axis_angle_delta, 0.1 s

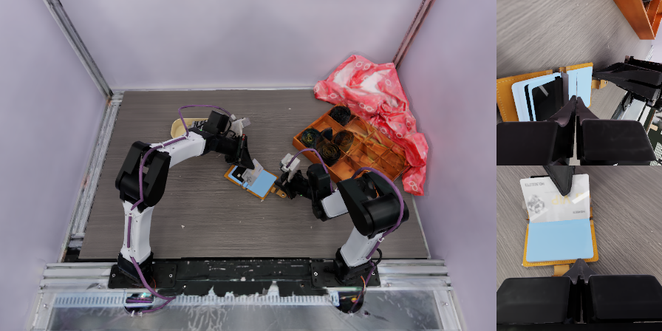R 306 -117 19, 56 74 -37, 80 -60 0, 0. L 356 -28 54, 5 -79 -61, -38 -59 72, 1. Camera -158 -29 966, 49 1 -87, -1 -100 -2

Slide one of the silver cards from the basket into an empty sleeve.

right position: -0.1 0.0 -0.4; rotation: -0.45 0.88 -0.16 1.3
left position: -0.3 0.1 -1.4; rotation: 0.62 0.78 -0.02 1.5; gripper: 0.0
